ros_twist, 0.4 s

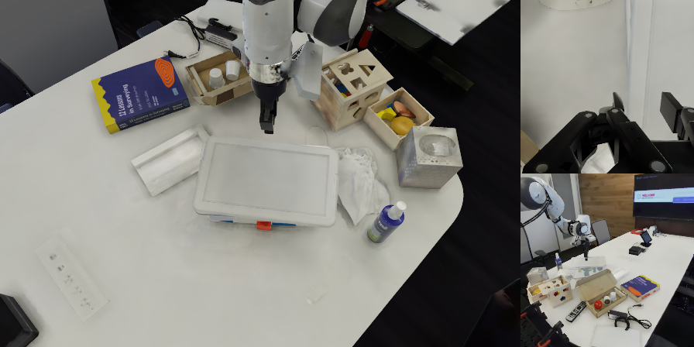R 697 227 205, 0 7 -100, 76 65 5, 42. Camera 1058 588 941, -31 -34 -89, -74 67 0

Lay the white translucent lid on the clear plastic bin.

twist: {linear: {x: -0.005, y: -0.002, z: 0.008}, angular: {x: -0.01, y: 0.03, z: 0.00}}
gripper: {position: 0.041}
